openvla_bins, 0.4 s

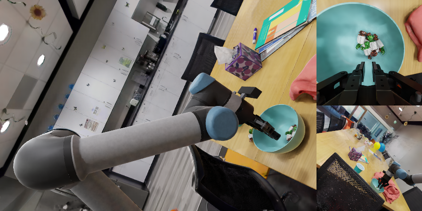R 366 91 632, 83 55 9, 2 12 -99, 15. Camera 568, -89 -41 -21

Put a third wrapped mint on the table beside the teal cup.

141 135 131 128 137 140 44
